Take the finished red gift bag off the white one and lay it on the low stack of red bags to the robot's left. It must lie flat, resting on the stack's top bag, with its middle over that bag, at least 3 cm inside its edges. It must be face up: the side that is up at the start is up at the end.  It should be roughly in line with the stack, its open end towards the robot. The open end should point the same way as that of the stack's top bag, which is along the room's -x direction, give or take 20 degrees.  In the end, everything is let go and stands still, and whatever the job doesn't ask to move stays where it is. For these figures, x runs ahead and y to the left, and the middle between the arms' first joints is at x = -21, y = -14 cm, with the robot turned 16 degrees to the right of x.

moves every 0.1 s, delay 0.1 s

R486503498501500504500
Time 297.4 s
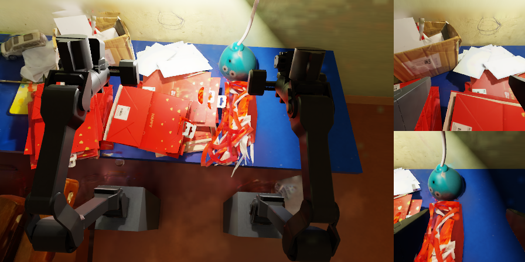C570 R559652347504567574600501494087 L445645353505562578600499494087

R472507496503500507500
R458511491504500512493
R452513487504499515493
R448515481503499517495
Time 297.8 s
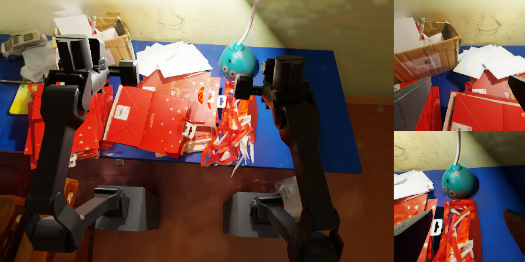C570 R547655345497564576599512495079 L445645353505562578600499494086

R447516478503499518500
R448517473502498520492
R450517470502498522500
R454518466500498523493
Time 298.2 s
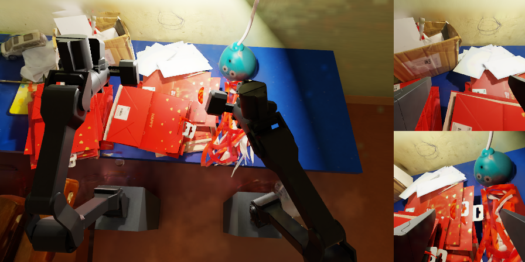C570 R526662335480558579593536497070 L445645353505562578600499494086

R456520464498497523500
R460521460496496523494
R463521458495496524495
R468522456493496524494
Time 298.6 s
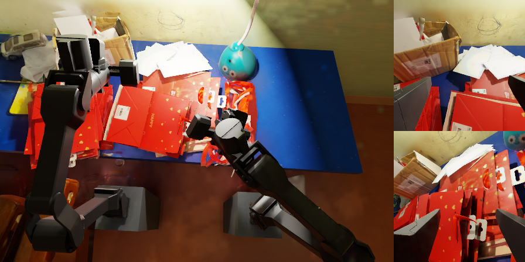C570 R508670320460551576577563499061 L445645353505562578600499494086

R471522455492495524500
R477522457490495523494
R481522459489494522500
R487518466490495518500
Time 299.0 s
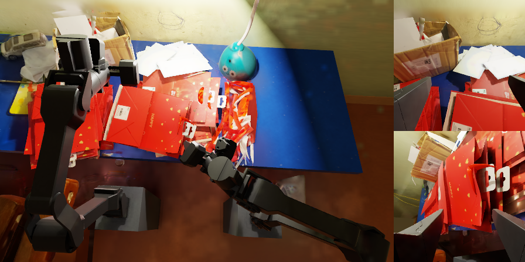C570 R497678302440542568553584495053 L445645353505562578600499494086

R491515472491496514500
R496507486495498508500
R499502495498499503500
hold
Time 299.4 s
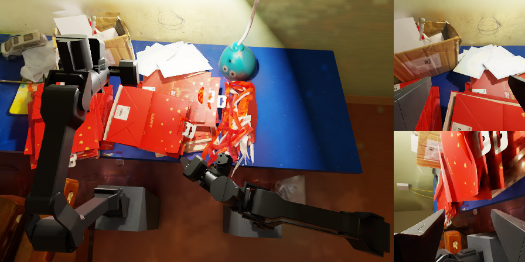C570 R494683293431538561539591488052 L445645353505562578600499494086

hold
hold
hold
R495506503499501499500
R491514506498503499500
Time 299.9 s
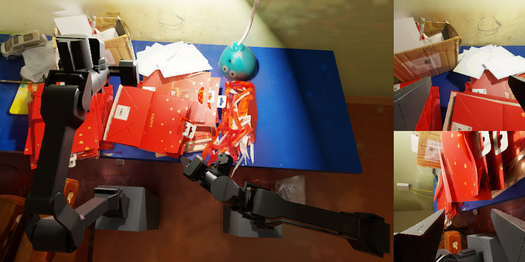C570 R494683293431538561539591488052 L445645353505562578600499494086

R489523508497504498500
R489530510496504497500
R489529511497503498500
R490527511498503498500
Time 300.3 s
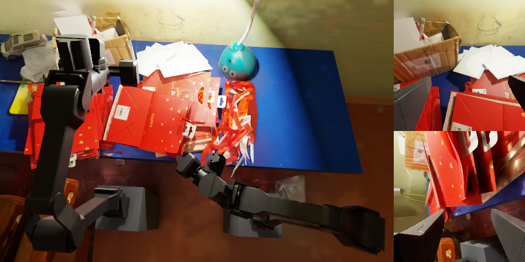C570 R490692297435542563542589483052 L445645353505562578600499494086

R489517511501502501500
R488507512503501504500
R486500512505499506500
R486499512505499505500
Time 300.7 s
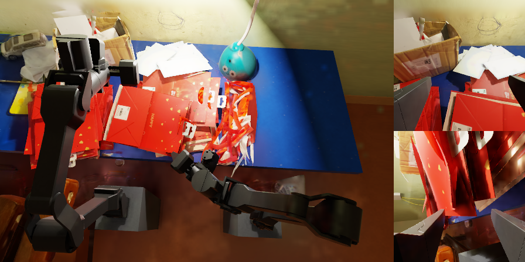C570 R485698302436539566538591483052 L445645353505562578600499494086

R489496509503499506493
R492494506501499507493
R497488501498499510479
R501483498496499513485
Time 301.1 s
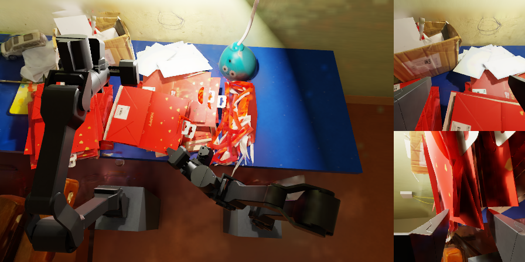C570 R481696305431531566530595487039 L445645353505562578600499494086

R503480498496499515481
R503478498497499516500
R502478499498500516483
R503480500497501515492
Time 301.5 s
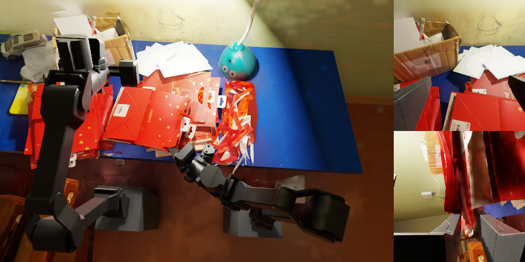C570 R482688304426519564510598483014 L445645353505562578600499494086

R502484501498501511487
R501489501498501507490
R500488500499500503490
R500485500500500501490
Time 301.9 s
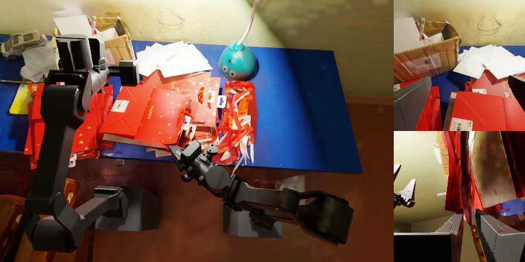C570 R482681305425510565496598481011 L445645353505562578600499494086

R500486500
R500486500
R500491500
R500497500
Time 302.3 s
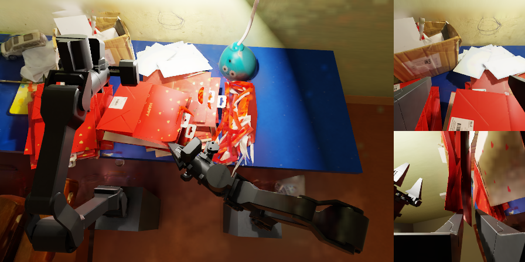C570 R482676305425509565495598480011 L445645353505562578600499494086

hold
hold
R500498502504500496490 L502497496499497497500
R500497503509500492490 L505494492498494494500
R498494505514499487490 L507490488498491490496
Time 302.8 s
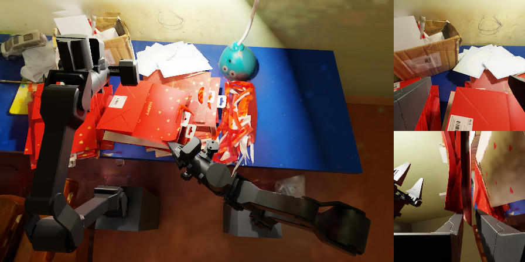C570 R482675305425510565499599484011 L445645352504563577600497497086

R497492507516498485490 L507489485497490489500
R495489509518498484490 L508487482497488488495
R493488510519497484490 L507487481497487488500
R491487511519497483490 L505487480498487487495
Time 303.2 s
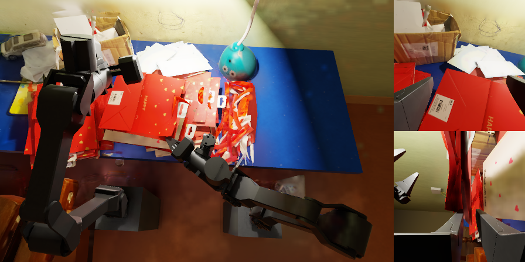C570 R480672308425511565519598506011 L448640346502566575598482513079

R490486513519497483490 L505487479498487488500
R488485514520496484490 L504487478498487488500
R487485515520496485490 L503486478498486488500
R486486515520496485490 L501487477498486488495
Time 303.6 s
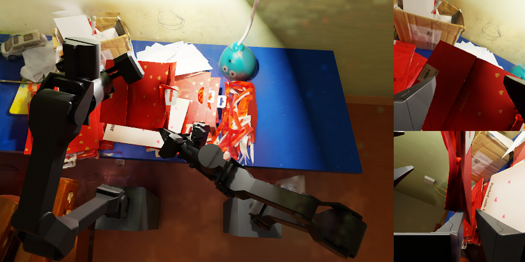C570 R476666314423511563539586533011 L450635338499568573589468531076

R486485517521496485490 L500487476499486488495
R486487518521497485490 L498488476500486488500
R485487517521497485490 L496487476500486489500
R485490517520498485490 L495488476500486489494
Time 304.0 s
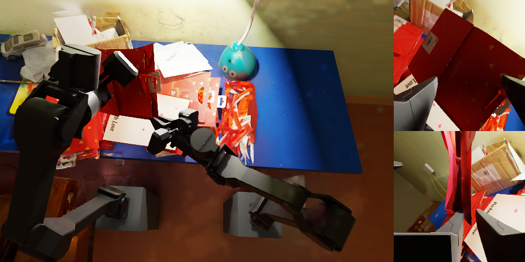C570 R471661321422509562553563557011 L450630328496570572575455548072

R486491517521498485490 L495489476500486490495
R488492515521498485490 L495492482501489492500
R489493513520499484490 L496493487501492494500
R490494511520500484490 L498496493500496497500
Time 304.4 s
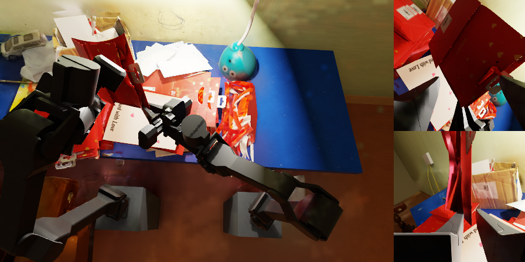C570 R466658327421508561560536572011 L448626320492570571560446559067

R491496509520501484490 L499497496
R494498506519502483490
R497498504518503482490
R500499499518503481490
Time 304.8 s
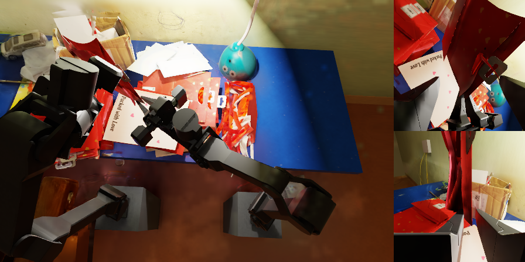C570 R463655331424510564564497577011 L448625318492570571557445561067

R502500496517504481490
R506500493516505481490
R509500490515505481490 L500500501
R510501490512504483490 L499502502
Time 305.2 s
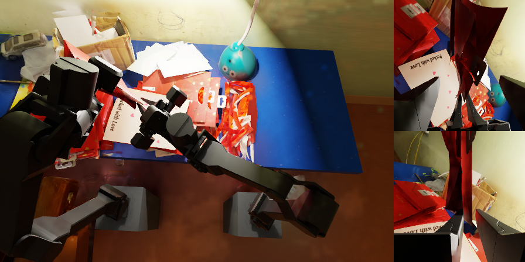C570 R464655329430514570561462569011 L448625318492570571557445561067

R510503491510504486490 L499504504
R507502494506503491490 L500509509500500499492
R504501496503501495490 L499512513501500499492
L498516516500500500493
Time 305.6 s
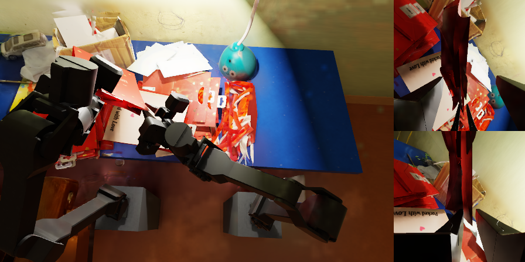C570 R467655326436517575556444561011 L447627321492570571556445561058

L498517518500500500494
L498517517500501500491
L499515515501501500494
L499509510501500500478
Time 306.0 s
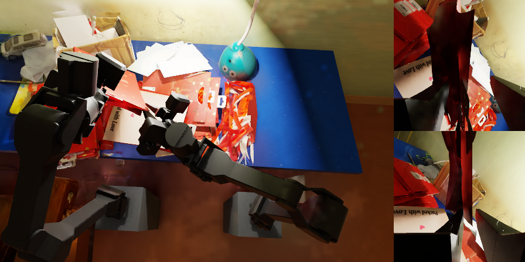C570 R467655325436517574555443561011 L446634328492570571557445561043

L500505506500500500483
L499501502500500500473
L500501501500500500492
L500501500500500500485
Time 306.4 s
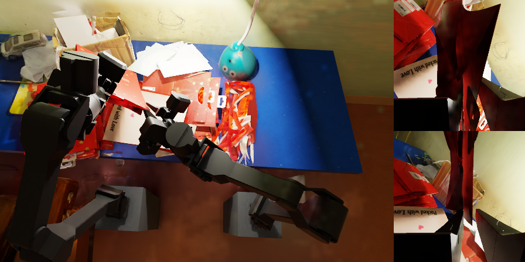C570 R468655326436517575556444560011 L446636330492570571557445561013

L501499500500500500489
L501499500500500500489
L500500501500500499489
hold
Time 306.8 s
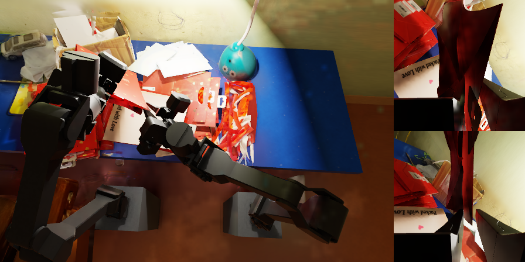C570 R468655326436517575556444560011 L446636330491570570557446562011

hold
hold
hold
hold
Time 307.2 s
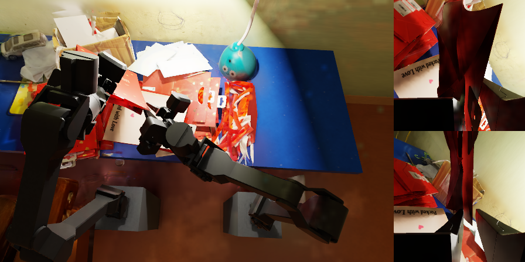C570 R468655326436517575556444561011 L446636330492571570557445562011

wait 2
R500500500500500500514
R500500500500500500513
R502499497500500500534
R505499495500501500518
R512496488500501500511 L500500499500500501490
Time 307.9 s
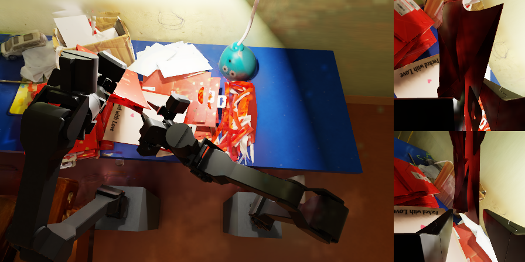C570 R468655325435517574555443561034 L446636330492570571556445561011

R518495482 L499500499
R521495480 L494501499500502504490
R520496481 L490502499500503508490
R515497487 L483502498500505515490
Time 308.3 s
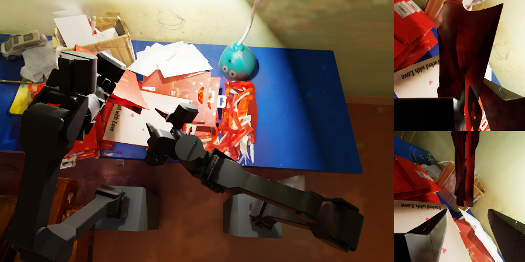C570 R474654317435518574554443561045 L445636330491570571559446561011

R509498493 L476503498501506519490
R505498498 L471503496500508523490
R503499500 L471504495499509524490
R501499501 L472504494497508525490
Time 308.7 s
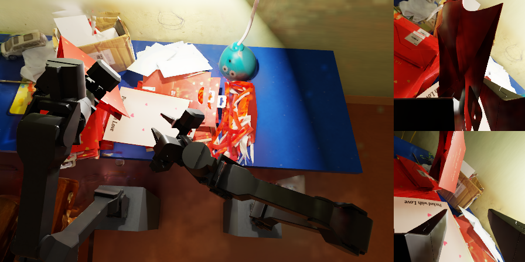C570 R477653314435518574554442561045 L435637329480566573576464554011

L472505494497508525490
R501499502 L474506493496509525490
R502499501 L474506492495509525490
R501499501 L477507492494509524490
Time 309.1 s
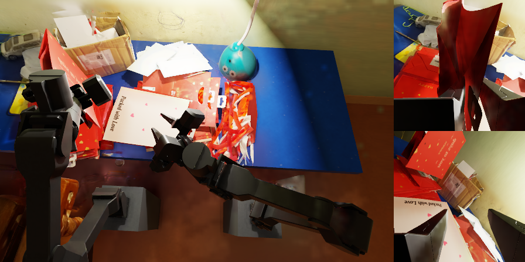C570 R477653314435517574555443561045 L424639326467560573590495544011

L477507492494508524490
L479508493494509524490
L480509494493509524490
L482510494492509524490
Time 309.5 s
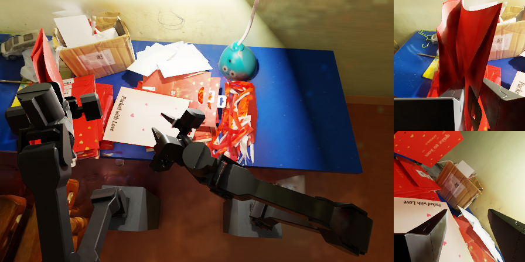C570 R477653314436517575555443561045 L414642323458553573591528532011

L483512495492509524490
L483513495492508523490
L483514495491508523490
L485516496491509523490
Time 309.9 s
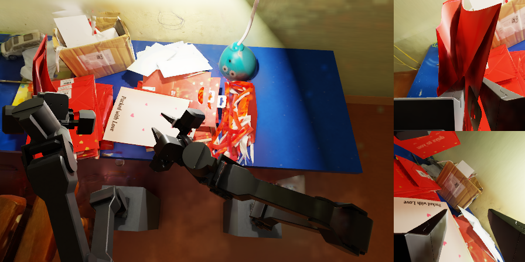C570 R477653314436517575555443561045 L407647321451546573579558517011

L485518497490509523490
L486520497490509523490
L487521497490509523490
L488524497490509522490
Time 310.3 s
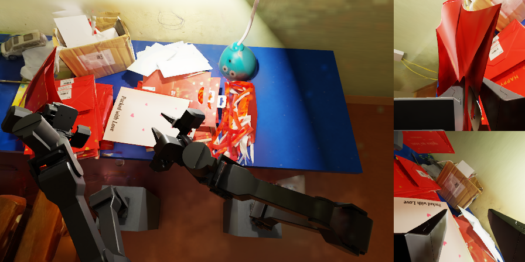C570 R477653314436517575555443561045 L402653320447541574561579501011

L489525498490509522490
L490528498489509522490
L491530497489509522490
L494530497490509520490
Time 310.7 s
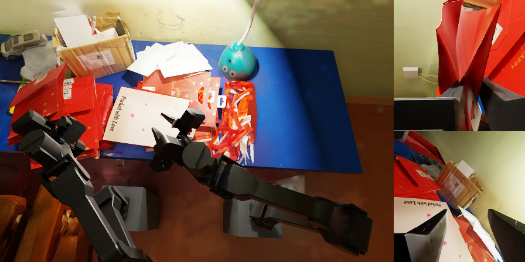C570 R477653314436517575555443561045 L397665318445534576530593480011

L496530496492508517490
L498524498495505511490
L499520499497502506490
L500513499
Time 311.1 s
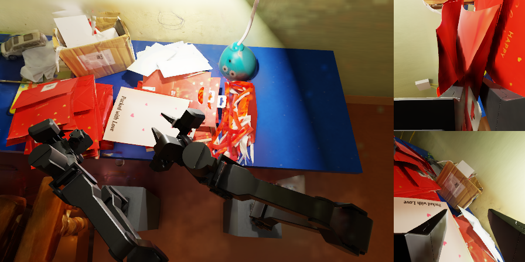C570 R477653314436517575555443561045 L395675317447530579509595470011

L499511499
L499505500
L500502500
hold
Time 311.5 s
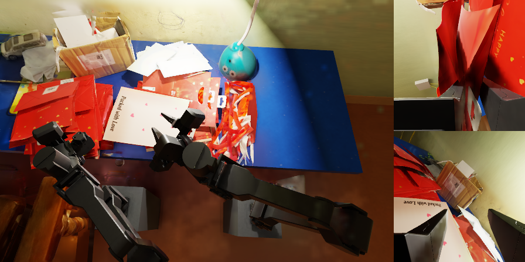C570 R477653314436517575555443561045 L395679317446530578508595469011

hold
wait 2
L506500501
L512500501
L515502500500500499514
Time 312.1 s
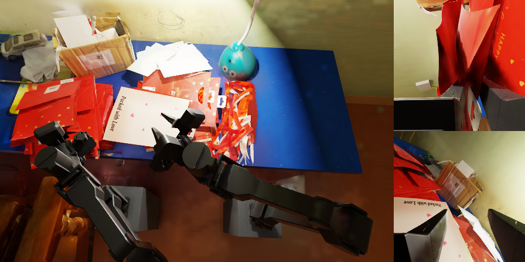C570 R477653314436517575555443561045 L397679317446530579507595469011

L514505498
L510510498500499497508
L506514498500499496492
L502516497500498495511
